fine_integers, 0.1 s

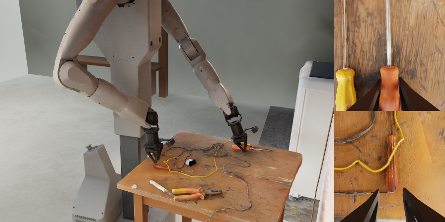R 218 -230 45, 16 -2 -99, -5 -100 1, 33. L 602 79 17, 41 -8 -91, -4 -100 7, 25. Base. Camera 777 -1748 886, -30 89 -34, 95 32 0
21763,-22982,4541,31147,-807,2518,3340,60200,7872,1742,29915,-351,6454,2508,0,0,0

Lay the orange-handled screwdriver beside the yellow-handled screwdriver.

23035,-23729,4893,31057,-972,2888,3444,60297,8186,1512,29935,-322,6458,0,0,-1,4
